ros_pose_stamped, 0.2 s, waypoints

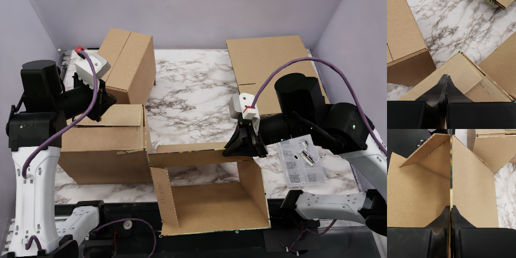R 81 -62 363, -3 89 -45, 100 2 -3, 3. L 246 219 346, 69 -59 -42, -65 -76 0, 0. Camera -193 53 933, 50 -6 -86, -5 -100 4
right_pose: {position: {x: 0.0809, y: -0.0619, z: 0.3632}, orientation: {x: -0.604, y: -0.601, z: -0.356, w: 0.384}}
right_gripper: {position: 0.0030}
left_pose: {position: {x: 0.2456, y: 0.2187, z: 0.3459}, orientation: {x: 0.789, y: -0.291, z: 0.507, w: 0.189}}
left_gripper: {position: 0.0000}

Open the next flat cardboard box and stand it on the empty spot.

right_pose: {position: {x: 0.0851, y: -0.0574, z: 0.3595}, orientation: {x: -0.599, y: -0.604, z: -0.366, w: 0.378}}
right_gripper: {position: 0.0000}
left_pose: {position: {x: 0.2458, y: 0.2188, z: 0.3459}, orientation: {x: 0.789, y: -0.291, z: 0.507, w: 0.188}}
